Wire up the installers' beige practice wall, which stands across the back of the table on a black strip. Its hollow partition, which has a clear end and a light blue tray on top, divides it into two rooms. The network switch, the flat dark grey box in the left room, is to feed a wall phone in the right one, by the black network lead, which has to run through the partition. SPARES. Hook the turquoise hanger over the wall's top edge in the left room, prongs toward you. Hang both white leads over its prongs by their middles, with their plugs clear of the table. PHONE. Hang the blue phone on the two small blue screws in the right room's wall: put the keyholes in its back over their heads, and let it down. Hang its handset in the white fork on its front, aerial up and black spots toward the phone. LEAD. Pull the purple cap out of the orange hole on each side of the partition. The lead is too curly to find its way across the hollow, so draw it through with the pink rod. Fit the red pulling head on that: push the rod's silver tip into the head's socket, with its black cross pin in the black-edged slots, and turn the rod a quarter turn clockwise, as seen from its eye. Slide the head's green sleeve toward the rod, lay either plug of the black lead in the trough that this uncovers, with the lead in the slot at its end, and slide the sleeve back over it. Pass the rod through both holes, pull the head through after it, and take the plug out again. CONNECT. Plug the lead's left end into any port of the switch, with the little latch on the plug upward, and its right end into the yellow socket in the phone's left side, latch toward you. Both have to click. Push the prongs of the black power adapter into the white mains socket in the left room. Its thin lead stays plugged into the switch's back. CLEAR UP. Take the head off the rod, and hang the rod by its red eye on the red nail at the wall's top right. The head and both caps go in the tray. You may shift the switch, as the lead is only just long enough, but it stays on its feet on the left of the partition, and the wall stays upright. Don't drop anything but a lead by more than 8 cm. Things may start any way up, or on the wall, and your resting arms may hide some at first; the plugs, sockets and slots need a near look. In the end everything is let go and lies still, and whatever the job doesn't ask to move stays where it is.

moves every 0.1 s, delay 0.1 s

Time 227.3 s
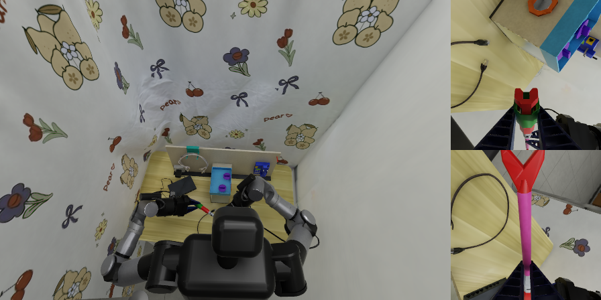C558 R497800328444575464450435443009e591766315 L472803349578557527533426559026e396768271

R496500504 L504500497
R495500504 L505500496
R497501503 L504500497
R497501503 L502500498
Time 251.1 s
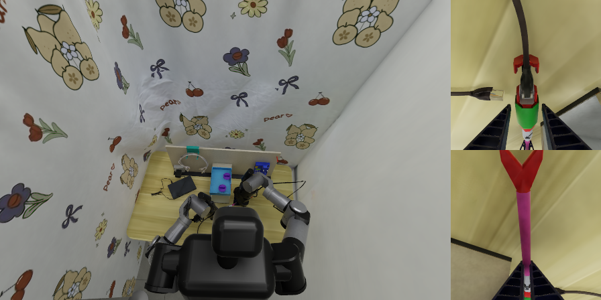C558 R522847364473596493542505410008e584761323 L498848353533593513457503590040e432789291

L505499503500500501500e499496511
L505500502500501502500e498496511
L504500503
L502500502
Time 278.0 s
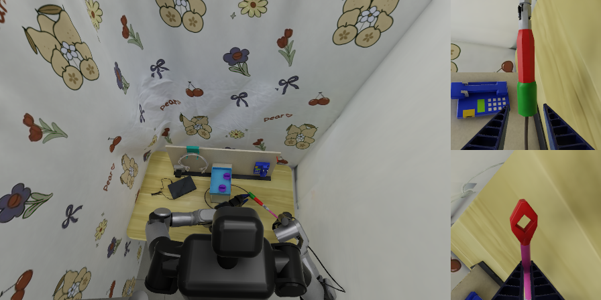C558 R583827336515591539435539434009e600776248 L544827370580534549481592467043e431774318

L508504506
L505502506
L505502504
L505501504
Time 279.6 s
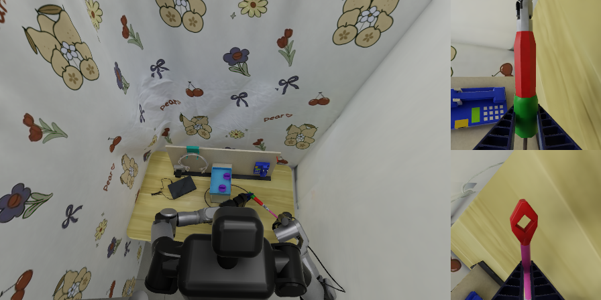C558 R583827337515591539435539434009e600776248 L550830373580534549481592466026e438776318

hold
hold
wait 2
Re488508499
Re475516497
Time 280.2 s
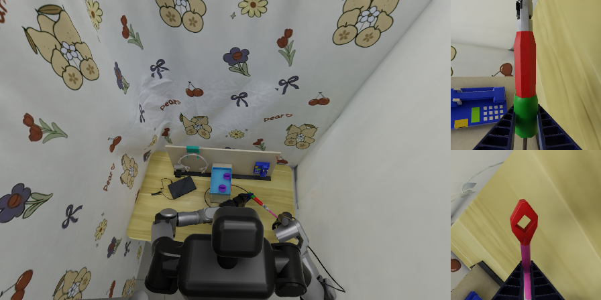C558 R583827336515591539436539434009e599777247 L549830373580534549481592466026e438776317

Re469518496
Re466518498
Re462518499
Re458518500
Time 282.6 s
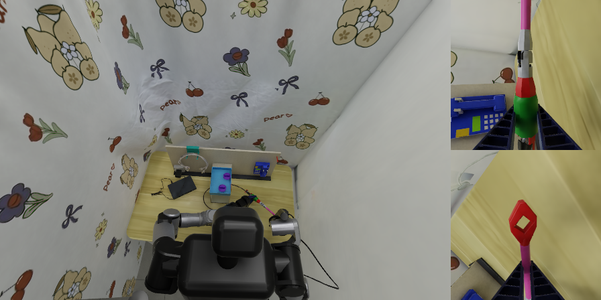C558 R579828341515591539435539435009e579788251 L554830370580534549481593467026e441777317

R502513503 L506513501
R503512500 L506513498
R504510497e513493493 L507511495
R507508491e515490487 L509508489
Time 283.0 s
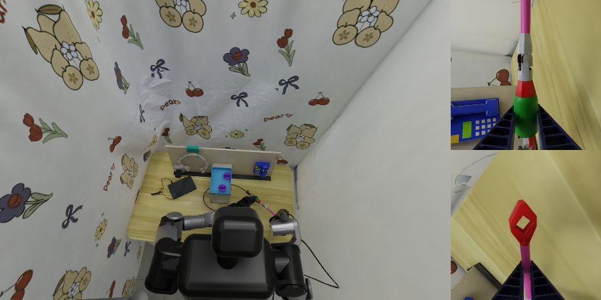C558 R581833342516591539435539434009e583787250 L556834370580534549481593467026e445780314

R508506487 L511506485
R508504483 L511505482
R508503483 L511504481
R505503483 L508503480
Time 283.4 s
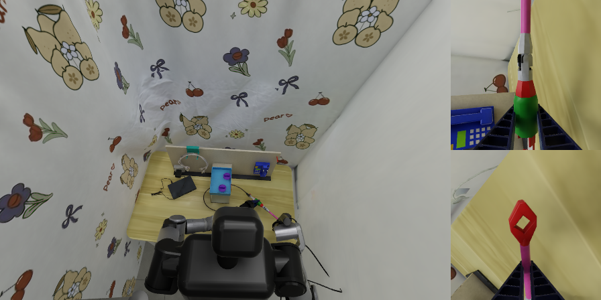C558 R585835336515591539435539434009e586783243 L560837364580534549481592467026e448782311

R502502484 L505502482
R501501486 L504502484
R501500489 L504501487
R500500491 L503501489
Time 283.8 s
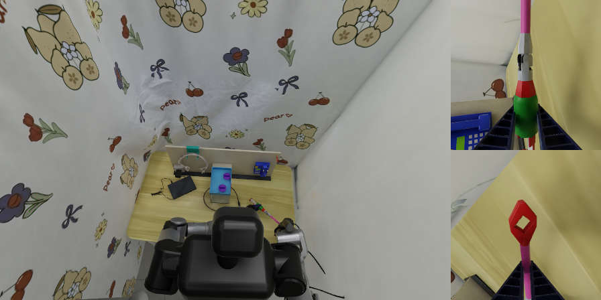C558 R586836330515591539435539434009e586779236 L561838358580534549481592467026e448784309

R499500493 L502500491
R498500494 L501500492
R498500495 L501500493
R498500495 L501501493
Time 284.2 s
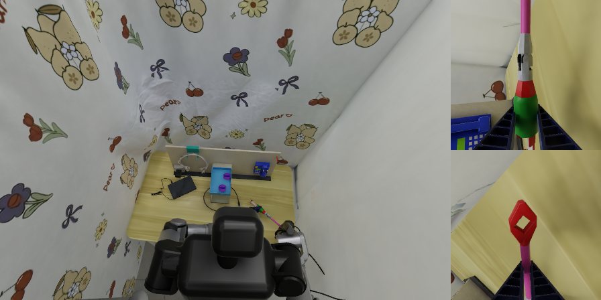C558 R587836327516591539435539434009e585777232 L562838355580534549481592467026e448784308

R498500495 L502501493
R498500496 L501500494
R498500498 L501500496
R498500500 L501500498
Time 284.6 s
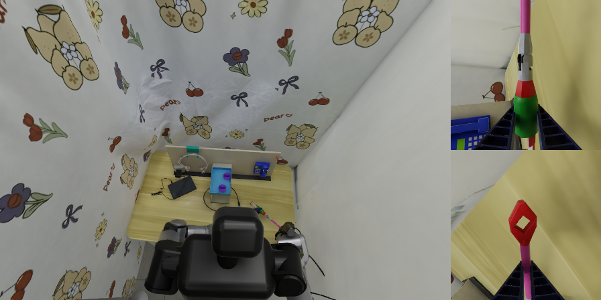C558 R587836325516591538435539434009e585776231 L562838354580534549481592467026e448785307

R498500501
R498500500
R498500500
R498500500
R498500501
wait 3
R495490515 L497490513
R491481529 L493481527
R491475538507499494492 L492474535498501503490
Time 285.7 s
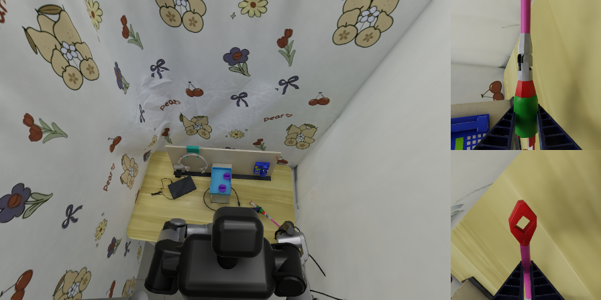C558 R586834328515592537435538434009e585778234 L561837356580535549481592465026e447782310

R492476536513499488492 L492477533495501506490
R491478531515500487492 L494477529495502507490
R492481527515500487492 L495480525495502507490
R494484522515500487492 L496483521495503507490
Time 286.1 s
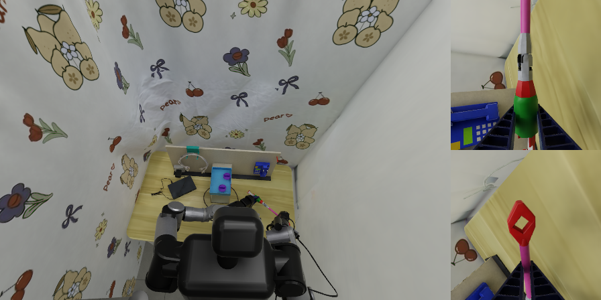C558 R583825342529580552444558441009e582783241 L557828369577545545474587458026e446768326

R495488517514500487492e494499494 L497487516494503507490
R496493511514500486492e498496490 L498491510494503507490
R498495507514499486492 L500493506494502507490
R498499502513499486492 L501496501494502508490
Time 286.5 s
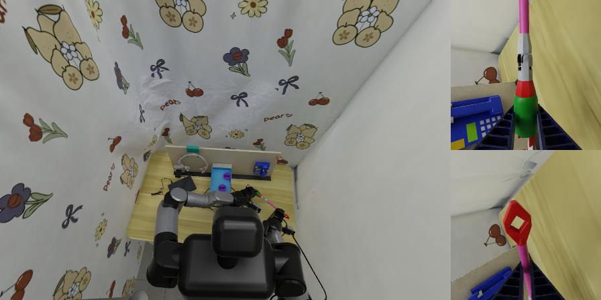C558 R582820349543560567457579457010e577783238 L556825376573557538465579449026e449751336

R500500500513500486492 L502497499495503508490
R500502498513500486492e498497494 L502499498494503507490
R500502498513500486492e504500502 L503499498494503507490
R500501499513499485492 L503498499494503507490
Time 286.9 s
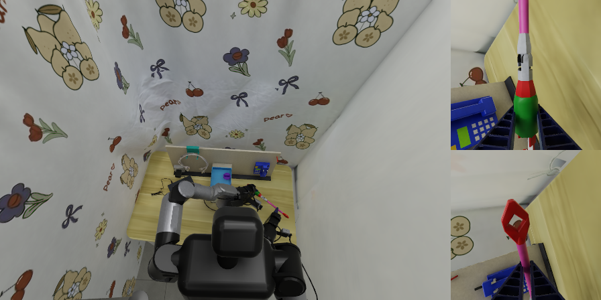C558 R581819349553536577474593475010e574782233 L555825376566568531456569442026e457737340

R500501500513500485492 L502498499494503507490e529469498
R500501500507500491492 L502497500498502504490e516484498
R500501500501500497491e505502506 L503497501
Re506500503 L503497499
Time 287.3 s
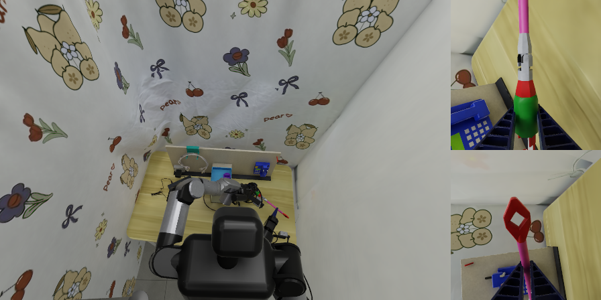C558 R581819349557517580489599488009e574783236 L555825376562575525450561439026e466727340

L503497500
L503497500
L503497500
L503497499
L503498499
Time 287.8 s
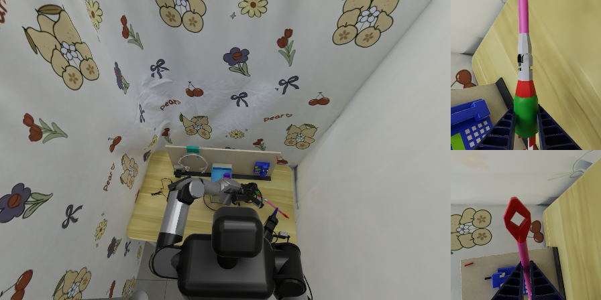C558 R582819349557517580489599487009e575783236 L555825376562575525450562440026e466727340

L502499500
hold
hold
hold
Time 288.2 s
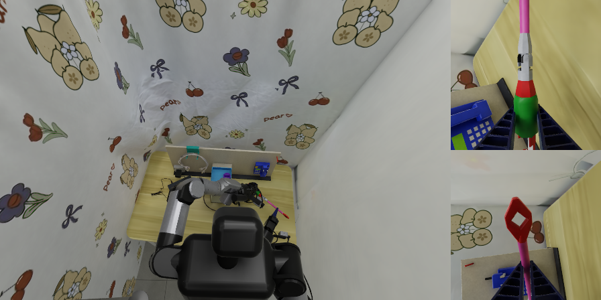C558 R582819349558516580489599488009e575783236 L556824376562575525450562440026e466727340

hold
R501500499 L499500501
R502500497 L497500502
R503500496 L496501504
R504500495e510497500 L494501506
R505499495e511497501 L492501508
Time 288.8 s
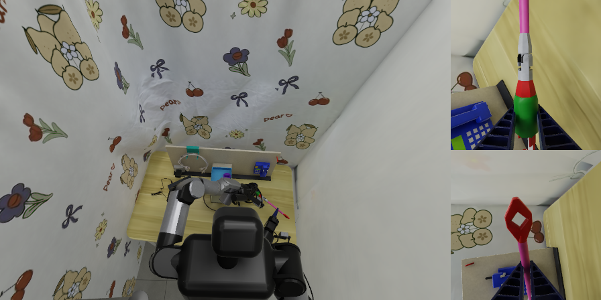C558 R582819348557516581490599487009e576783236 L556824375563574523449562440026e466727340

R506499496 L491501510
R507499496 L490502511e490506502
R507500495 L490502511e489508502
R507500494 L490503510
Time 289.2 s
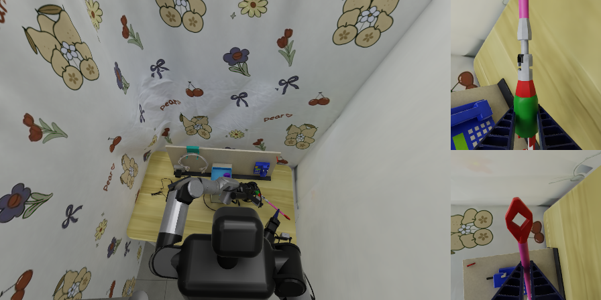C558 R583819347556516581490599487009e579782235 L555824377563574523449562441026e465728340

R506500496 L493502507
R505499498 L493502505
R504499499 L494502505
R504500498 L494502504
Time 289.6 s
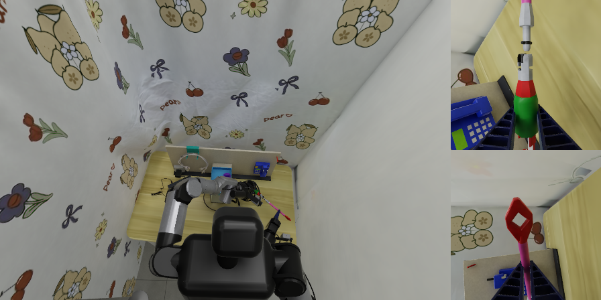C558 R584819346556517581489599487009e580781235 L554824378563574524450562440026e463729340

R504500498 L495503504
R504500498 L495503504
R503500499 L496502503
L498501501
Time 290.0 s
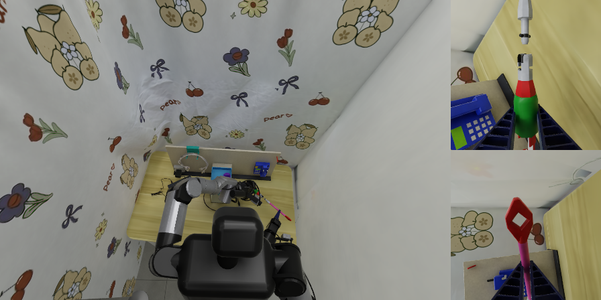C558 R584819346557516581489599487009e580781235 L553824378562574524450562440026e463729340

L498501501
hold
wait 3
R499491506496498494492 L496494495496493498490e482508502
R499482511491495487492 L491489489492487495490e465517502
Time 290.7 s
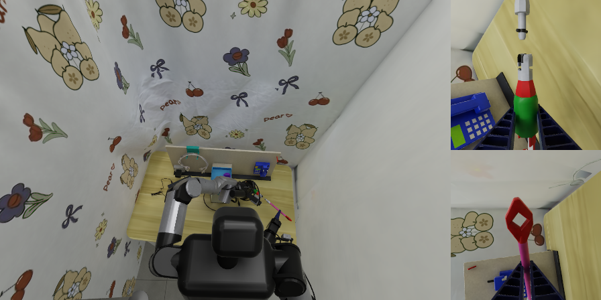C558 R585818346557517580491599486009e580781235 L552824379562575525451562438026e461730340

R498475515491494486492 L491486484491484492490
R498474515491495486492 L492487482491484492490
R497474516491495486492 L493487482491484492490
R497474516491495486492 L492487484491484493490
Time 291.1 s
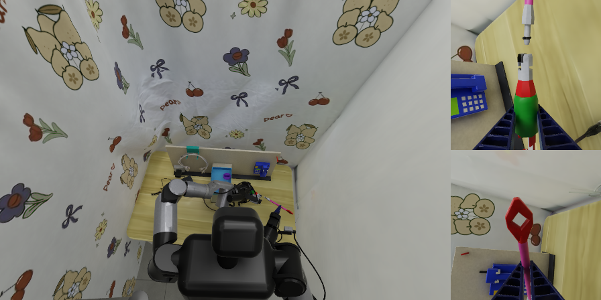C558 R585810351555518582514595470009e582781236 L547819374562572531473557422026e448737340

R497474516491495486492 L491488486491484494490
R498474516490495486492 L491487488492484494490
R498474517490495486492 L492488490493484495490
R498473517490495487492 L492488491493483496490
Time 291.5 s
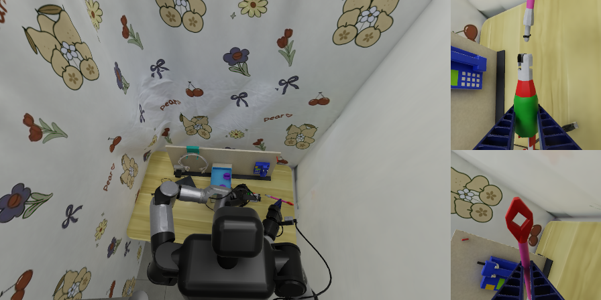C558 R584801357553520583536583457009e583783241 L543815369559571538497548412026e441741339

R499474517489495488492 L492488494493483497490
R499473518489495488492 L492489496493483498490
R499473519489496488492 L492489497493482499490
R499473519489496488492 L494489497494482499490
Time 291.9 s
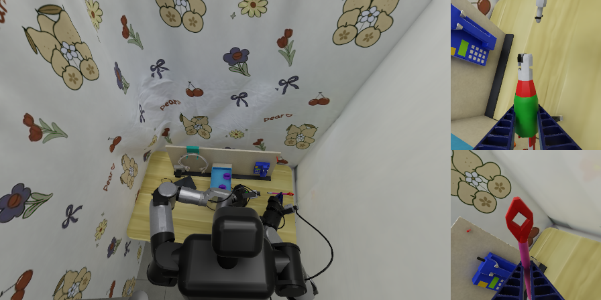C558 R584792363551526582553565446009e585786252 L538810368550574545523539411026e441743338

R499474519488496489492 L493488500494483499490e510506500
R500474519488496489492 L491488501494483499490e508505500
R500476519489494490492 L486489504493482499490
R499479519489493491492 L483488506493483499490
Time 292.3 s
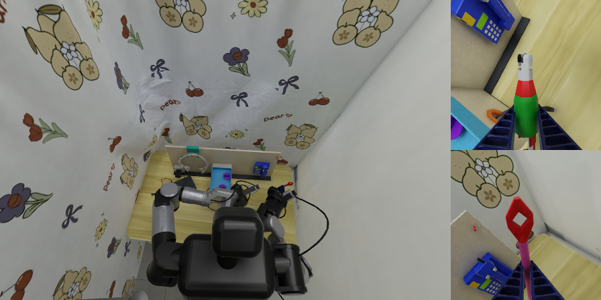C558 R584784370551534579566543439009e585789271 L533806368538578550546531417026e444744339

R500483517491491492492e494499526 L478485512493482498490
R500487517492488494492e496499515 L472485515493482498490
R500495514493487496492 L470486517493483498490
R501496514496486496492 L471487517493483498490
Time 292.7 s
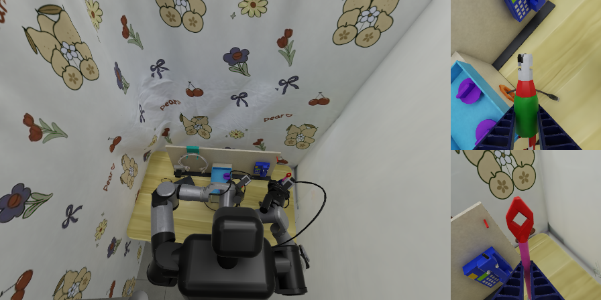C558 R584779377542541581579527445009e585787281 L523801373527583549566521428026e442742339

R501498509498490498492 L481491513496489499490e493500499
R501505511498491496492 L481492513495489498490e492502498
R497512519499487494492 L475495514492485497490
R498520523500488492492e511497486 L472496517492483496490
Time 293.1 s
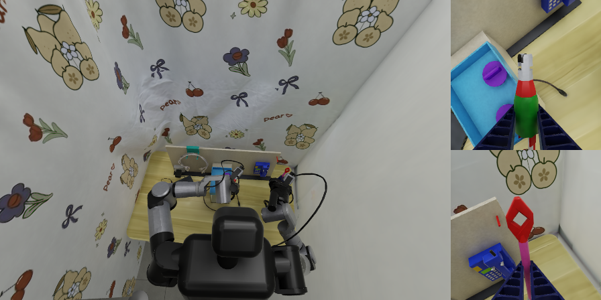C558 R583780382530542586589521459009e591785281 L514798378519587545579514440026e438741338

R499525524502491491492 L476499515493484496490
R498521519502494493492 L483500510495488497490
R498523518503495492492 L486501509495491497490
R496523523505494491492 L486503509495491497490
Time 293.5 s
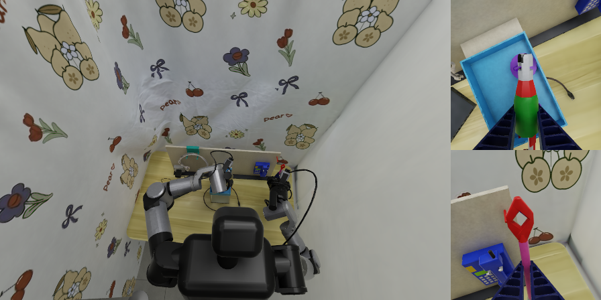C558 R582787392523536590595512471009e594784276 L505797383515590541590505456026e434740338

R495530522504494491492 L484503511495489497490
R497519514503496494492 L491502506496493498490
R498510504 L490507507497494498490
R499501501 L489513507496493497490
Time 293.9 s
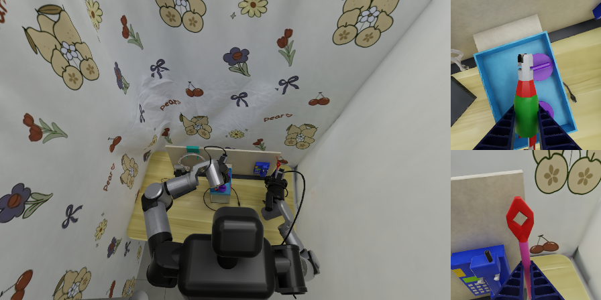C558 R581795398520529594597503478009e593785275 L500798387514592537594499466026e433741337

L491510505497495498490
L496510503
L498512503
L497513502
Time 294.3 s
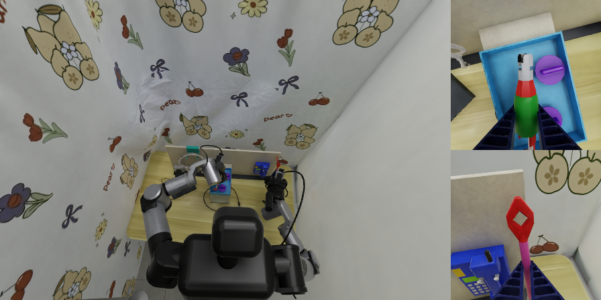C558 R581796399520529594597503478009e593785275 L497803389514593535596496471026e431742336

L498510502500499500490
L499509501
L501506500
L501505500
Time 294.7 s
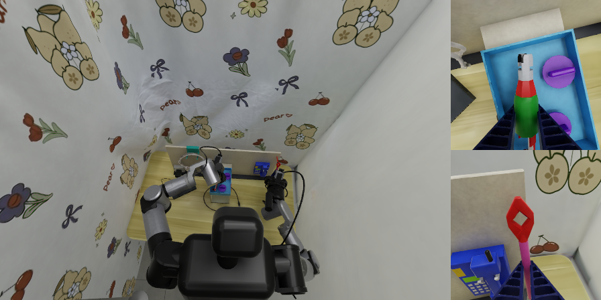C558 R581796399520529594597503478009e593785275 L496806390513593535596497472026e431744336

L501505501
L500506500
L501506500
L501506500
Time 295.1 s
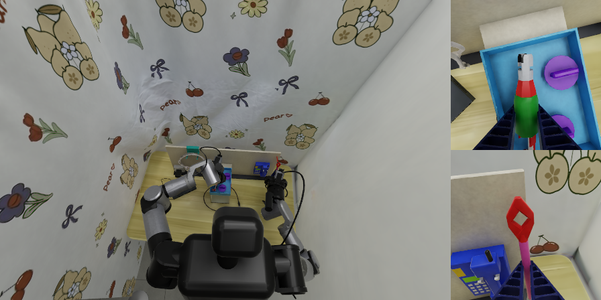C558 R581796399520529594598503478009e593785275 L496808390513593535596497472026e431745336

L501504500499500500514
L501502499499500500511
L502500499500500500509
L502500499
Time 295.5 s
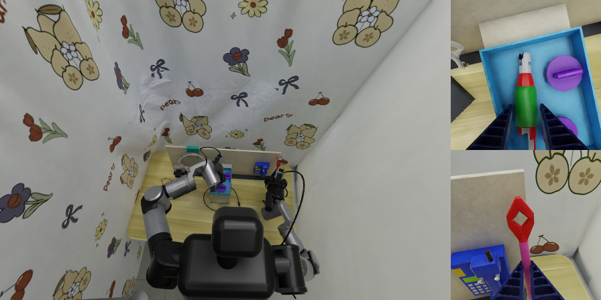C558 R581796399520529594598503478009e593785275 L495809390513593535596497472036e431745335

hold
hold
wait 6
R500502505
R500504510500499501492
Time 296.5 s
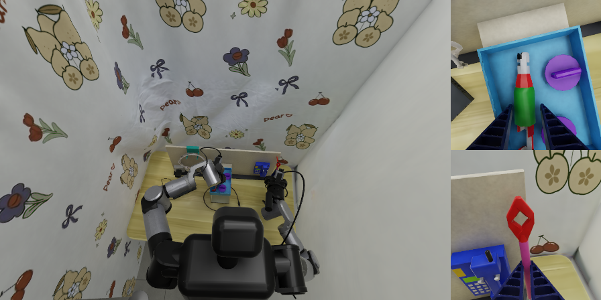C558 R581796399520529594598503478009e593785275 L496809390513593535596497472036e431745336

R500504512
R501504511500499501492
R501503510
R502502509
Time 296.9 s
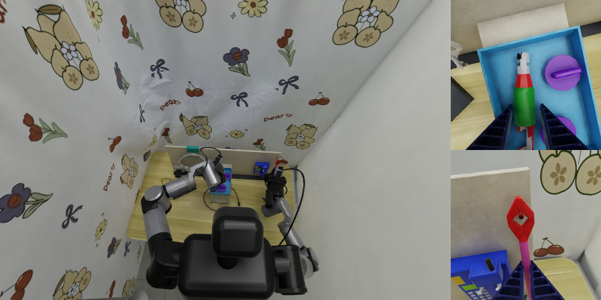C558 R580797403518529594598504480009e593784278 L496809390513593535596497472036e431745336

R501501510
R501502509501500500492
R501502506
R501502505
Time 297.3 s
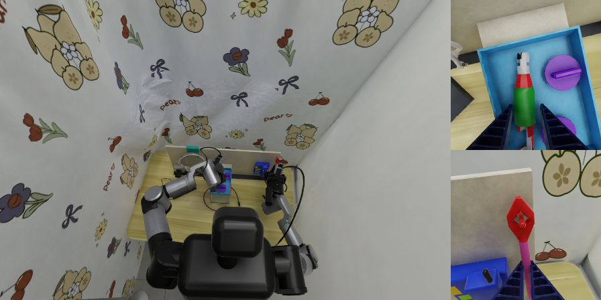C558 R581798407518528594598504480009e592784281 L496809390513593535596497472036e431745336

R501501506
R501501506
R501503504
R500505503
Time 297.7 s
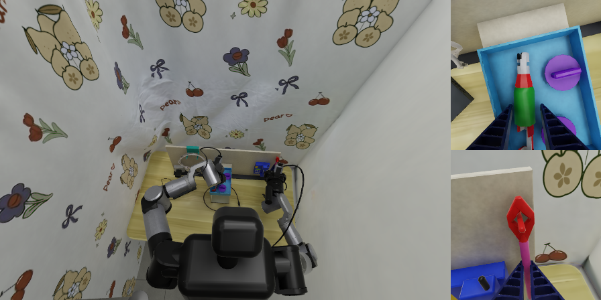C558 R581798409518528594598504480009e592784283 L496809390513593535596497472036e431745336

R501504501
hold
hold
hold
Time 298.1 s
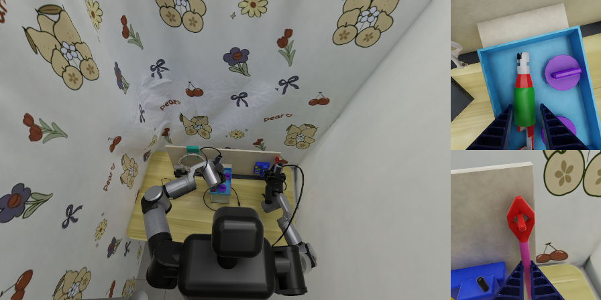C558 R581799410518528594598504480009e591784283 L496809390513593535596497472036e431745336

R500500500500500500516 L497486495500499499500
R500500500500500500516 L495472489
R500500500500500500513 L495474493
L493490497500493498500
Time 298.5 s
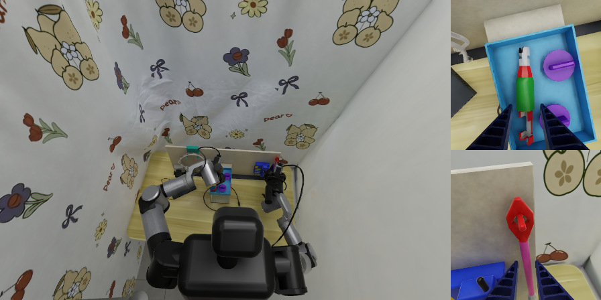C558 R581799410518528594598504480023e591784283 L495803387514593535596496473036e429743335

L487501498500486496500
R498497487500503500500 L484507499500483495500
R496493474500506500500 L484510499500483494500
R492493470500507502500 L484511499500482494500
